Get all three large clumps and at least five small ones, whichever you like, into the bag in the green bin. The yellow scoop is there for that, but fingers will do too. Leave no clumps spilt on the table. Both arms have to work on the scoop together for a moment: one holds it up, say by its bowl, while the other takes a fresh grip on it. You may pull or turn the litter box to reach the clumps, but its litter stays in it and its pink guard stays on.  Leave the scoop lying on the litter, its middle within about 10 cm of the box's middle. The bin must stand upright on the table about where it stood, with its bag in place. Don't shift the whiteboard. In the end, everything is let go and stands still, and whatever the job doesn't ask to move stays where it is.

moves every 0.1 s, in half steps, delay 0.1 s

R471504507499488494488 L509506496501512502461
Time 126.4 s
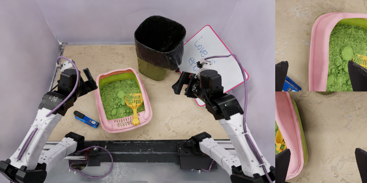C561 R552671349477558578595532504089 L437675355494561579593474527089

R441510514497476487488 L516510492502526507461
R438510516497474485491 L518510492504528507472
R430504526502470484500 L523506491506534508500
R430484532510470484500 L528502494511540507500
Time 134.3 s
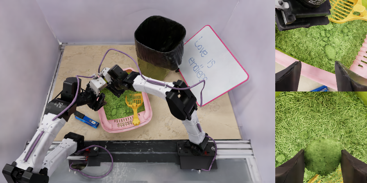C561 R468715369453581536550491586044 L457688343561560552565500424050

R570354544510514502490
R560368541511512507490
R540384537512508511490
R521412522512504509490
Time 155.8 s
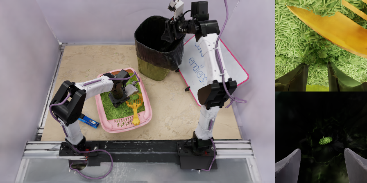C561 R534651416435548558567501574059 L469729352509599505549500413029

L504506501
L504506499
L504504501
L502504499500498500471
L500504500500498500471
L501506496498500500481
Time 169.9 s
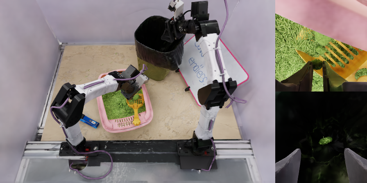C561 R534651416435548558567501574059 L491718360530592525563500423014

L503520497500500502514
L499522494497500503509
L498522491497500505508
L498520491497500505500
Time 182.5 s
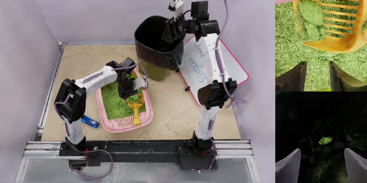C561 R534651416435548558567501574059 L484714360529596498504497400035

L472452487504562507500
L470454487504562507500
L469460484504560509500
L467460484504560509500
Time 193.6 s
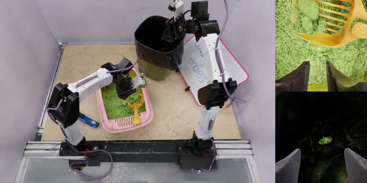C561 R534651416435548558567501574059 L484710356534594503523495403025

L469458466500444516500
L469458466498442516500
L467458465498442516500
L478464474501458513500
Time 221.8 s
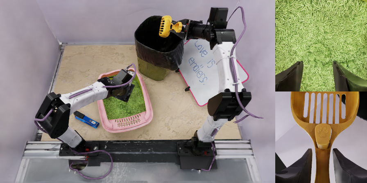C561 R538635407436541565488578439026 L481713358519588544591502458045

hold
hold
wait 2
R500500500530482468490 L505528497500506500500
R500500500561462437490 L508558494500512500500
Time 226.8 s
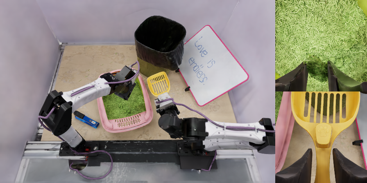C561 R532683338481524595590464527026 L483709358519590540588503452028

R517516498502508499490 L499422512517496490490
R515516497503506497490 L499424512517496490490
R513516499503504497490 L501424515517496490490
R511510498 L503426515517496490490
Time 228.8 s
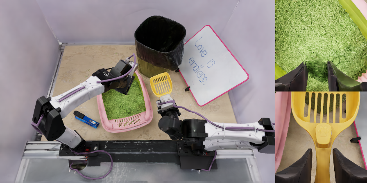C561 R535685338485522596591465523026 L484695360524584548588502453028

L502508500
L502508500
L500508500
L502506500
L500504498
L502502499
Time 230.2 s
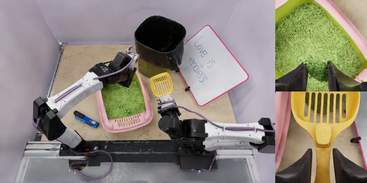C561 R535685338485522596591465523026 L488680366531576557589499454028

L536370556536502488490
L542378564536502488490
L549392576534500488490
L556398584536500486490
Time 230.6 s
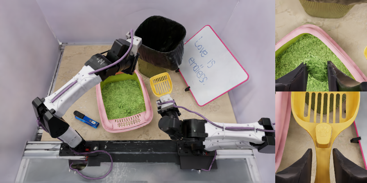C561 R535685338484522596591465523026 L494661375537562569588499453028

L558408584536500486490
L554420583534500486490
L549428578534500486490
L550436580532500485490
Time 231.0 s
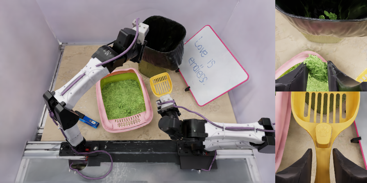C561 R535685338484522596591465523026 L504652386541551576588500452028

L554440581532500485490
L553442585533500483490
L551454587530500485490
L549464588528498486490
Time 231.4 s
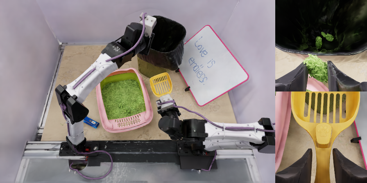C561 R535685338484522596591465523026 L513649397544541580587501451028

L546464583528498486490
L546474581526500488490
L545484577521500489490
L539486569519500488490
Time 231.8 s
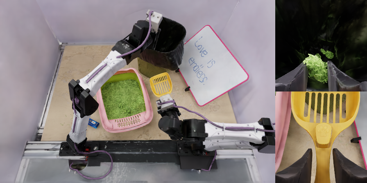C561 R535685338484522596591465523026 L521651409545533583587502452028

L532490561517500490490
L516484537514500491516
L507468522514500491516
L500456510514500493515
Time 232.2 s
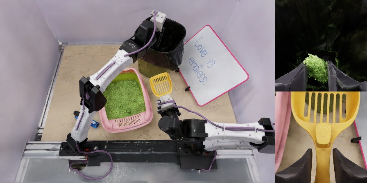C561 R535685338484522596591465523026 L526656416545530584588502452034

L498456508512500493500
L496460507510500494500
L497460505510500494500
L497464505510500494500
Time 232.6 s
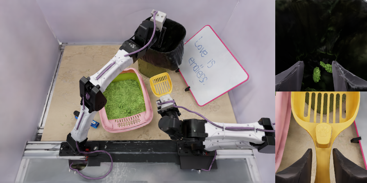C561 R535685338484522596591465523026 L526654417545528585588502452043

L475454477507500498500
L455442450
L448450417490498498493
L451442397482496491493
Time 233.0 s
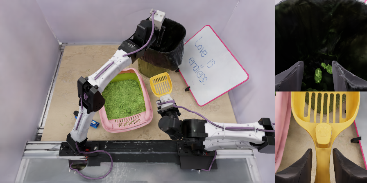C561 R535685338484522596591465523026 L525653417545526585588502452043

L461454390474496488495
L469498390464492489500
L478542388452494493500
L482562395451492496500
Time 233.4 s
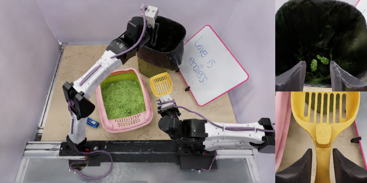C561 R535685338484522596591465523026 L518641403546528584588493454036

L478566396450492496500
L474560395450490492500
L473550399455490491500
L474550397455490489500
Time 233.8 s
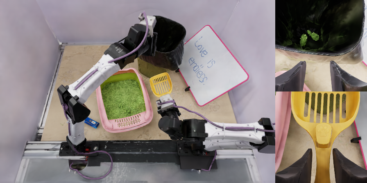C561 R535685338484522596591465523026 L516650391545544578589482459036

L476552395455492489500
L479556400455492489500
L481560399453492489500
L484562397454492487500
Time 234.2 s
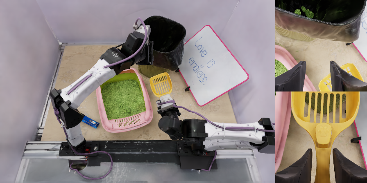C561 R535685338484522596591465523026 L513655379545555571589470467036

L484560404455494489500
L485560402453494489500
L486558404454494487500
L486556412457494490500
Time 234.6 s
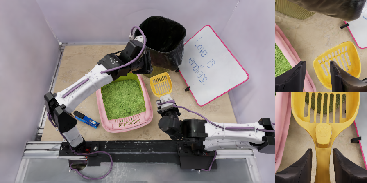C561 R535685338484522596591465523026 L512663369546564561588459476036

L489556417457494490500
L493548426459494490500
L494548433461494491500
L494542439465496493500
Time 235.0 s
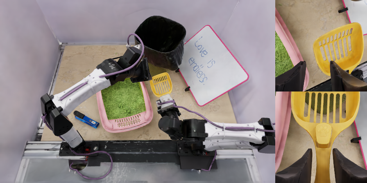C561 R535685338484522596591465523026 L511670361549570552586451486036

L496538450468496494500
L498530458470496495500
L496530464472496495500
L497532470474496498500
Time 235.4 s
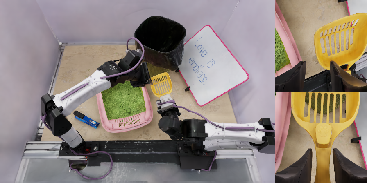C561 R535685338484522596591465523026 L512674357551574545584447492036

L497538470473498500500
L496540474473496500500
L495542478475496502500
L492542482478496505500
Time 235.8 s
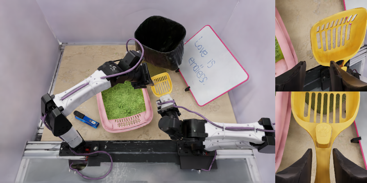C561 R535685338484522596591465523026 L514674355554574540581442497036

L494538484482498506500
L492538484486498507500
L489536485486498507500
L489536485488498507500
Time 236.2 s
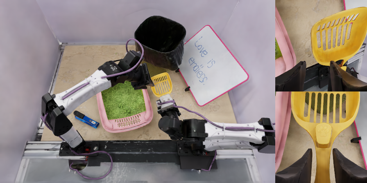C561 R535685338484522596591465523026 L514675354555575538581441499036

L491532486488498507500
L491528487490498508500
L494518490492498506500
L494514492495500505500
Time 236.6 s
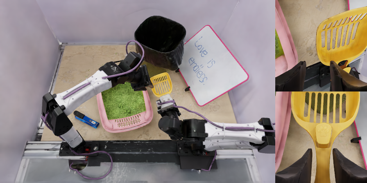C561 R535685338484522596591465523026 L513678354553577536582442502036

L496510493
L497506495
hold
hold
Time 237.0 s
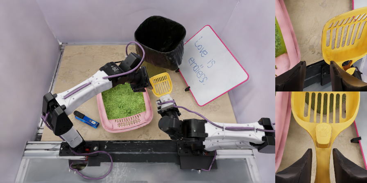C561 R535685338484522596591465523026 L513679353552578534583444503036

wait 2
L513508505504498501500
L525516508508498502500
L530520513510496500500
L531520516510496500500
L524514518509496498500
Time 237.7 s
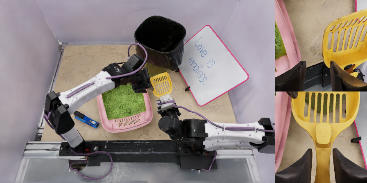C561 R534685338484522596591465523026 L514683353550580534584446503036

L521506524509496496500
L518504521509496496500
L516502518507496496500
L514504518507496498500
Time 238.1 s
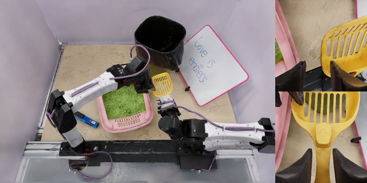C561 R534685338484522596591465523026 L517685354550579535584446503036

L515506516507496498500
L513502515507496498500
L509496513507496498500
L508494510507498498500
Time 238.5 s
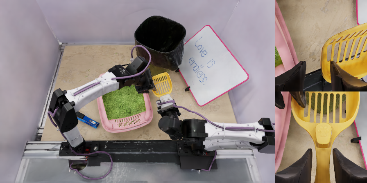C561 R534685338484522596591465523026 L518687355550579535584446503036

L508494510507498498500
L508492510507498498500
L506494508505498497500
L505496505502498499464
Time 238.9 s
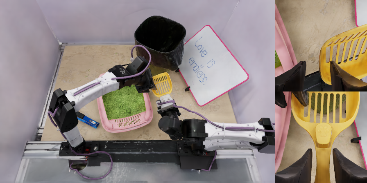C561 R534685338484522596591465523026 L518686356550578537584445503036

L503498503502498499464
L502500500500500500476
hold
hold
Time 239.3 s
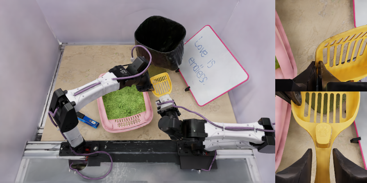C561 R534685338484523596590464524026 L519686356550578538583445503003

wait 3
R502500500500502502529
R502500500500502502529
R502500500500502500526
hold
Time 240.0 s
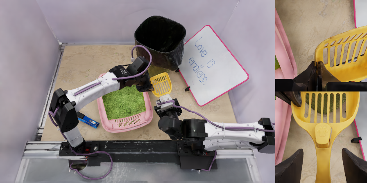C561 R534685338484523596591465523053 L519687356550578538583445503003

hold
hold
hold
R506498491493504496500
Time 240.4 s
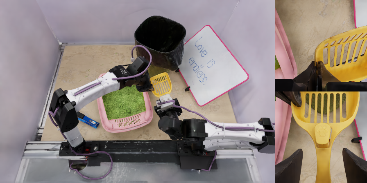C561 R534685338484523596591465523054 L519687356550578538583445503003

R506496483485508494500
R505496479483508496500
R510512484478510490500
R520526493472512487500
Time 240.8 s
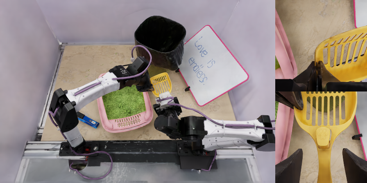C561 R533681336487528595592467522054 L519687356550578538583445503003

R520526503470512489500
R515526508469512492500
R512530509469510492500
R508528502475504494500
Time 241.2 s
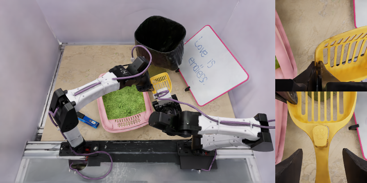C561 R535683337495538592592465519054 L519686356550578538583445503002

R503522497483500496500
R501518494488498497500
R501516494490498498500
R499514496492498498500
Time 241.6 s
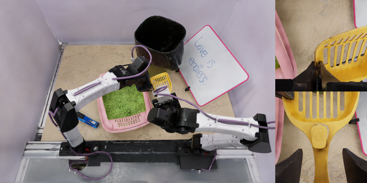C561 R535684338498543590591464520054 L519686356550578538583445503002

R499512496492498500460
R500510498494498501460
R500506498496500499466
R502504500498500500485
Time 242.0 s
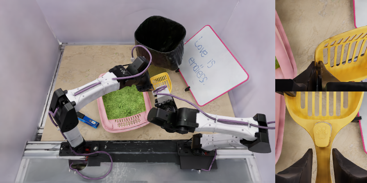C561 R535685337497546589591465521025 L519686356550578538583445503002

R502504500498500500485
R502504500499500498485
hold
hold
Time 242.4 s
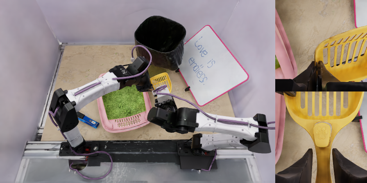C561 R535686337497546588591465522025 L519686356550578538584445503002

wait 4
L500498500502500499534
L500498500502500499534
L500498500500500498529
hold
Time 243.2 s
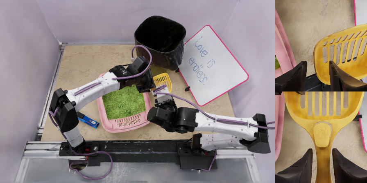C561 R535686337498547588591464522025 L519686356550578538584445503034

R498496500
R498496500
hold
L476480496
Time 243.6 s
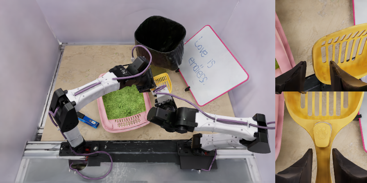C561 R535686337498548588591464522025 L519686356551578538583445503035

L454460493
L443450490
L421452493491502504500
L413464495480508507500
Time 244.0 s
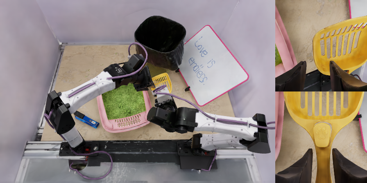C561 R535686337498548588591464522025 L515680356552576539582443502035

L425480494475510508500
L420490491482510514500
L416502480491510520500
L409504478496510526500
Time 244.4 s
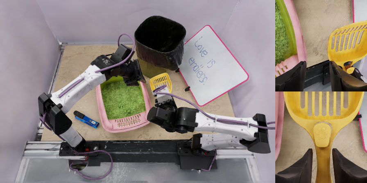C561 R535686337498547588591464522025 L503675359551579534583445505035

L399500482506506528500
L390504488511504531500
L398510489512502534500
L393522490513500538500
